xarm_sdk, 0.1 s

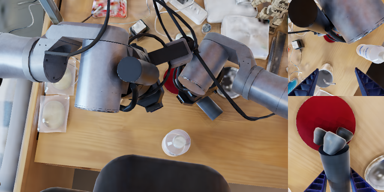R 345 -125 17, -4 -3 -100, 69 -73 -1, 39. L 317 4 285, 18 -30 -94, -86 -50 0, 68. Camera 144 0 1119, 16 2 -99, 13 -99 0
right.set_servo_cartesian([345.2, -124.9, 17.4, -179.6, 2.5, 43.3])
right.set_gripper_position(320)
left.set_servo_cartesian([316.9, 4.1, 284.7, -179.8, -20.8, -59.8])
left.set_gripper_position(560)

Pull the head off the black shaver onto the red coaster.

right.set_servo_cartesian([346.0, -125.1, 18.4, -179.8, 2.6, 43.3])
right.set_gripper_position(0)
left.set_gripper_position(556)
